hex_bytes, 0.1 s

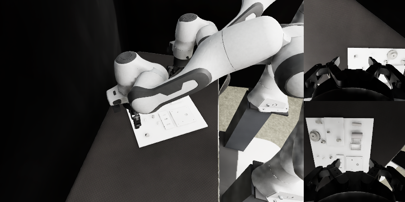R 137 698 758, -2 100 -1, 94 2 34, 85. L -80 704 509, 1 100 -1, -34 1 94, 85. Camera 890, 0 75 66, 100 0 0

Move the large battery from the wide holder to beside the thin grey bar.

7FB8037F7809804801010800800800800800800002
